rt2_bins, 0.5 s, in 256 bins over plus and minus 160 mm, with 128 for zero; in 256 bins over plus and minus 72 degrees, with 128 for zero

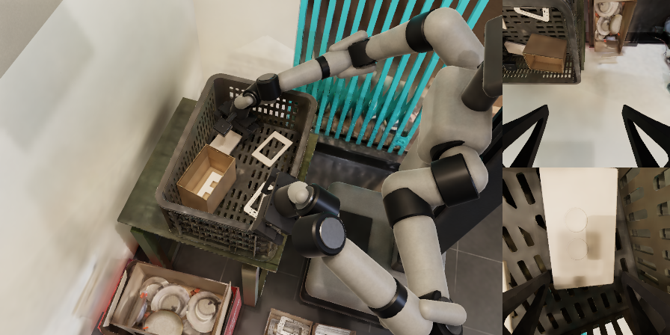R 547 -82 573, 21 20 -96, 94 -32 14, 88. L 347 316 925, 55 -2 -84, 2 100 -1, 89. Camera 265 661 1702, 14 -49 -86, -96 -29 0

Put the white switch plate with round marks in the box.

0 128 128 125 128 128 128 5 128 128 128 128 128 128 2
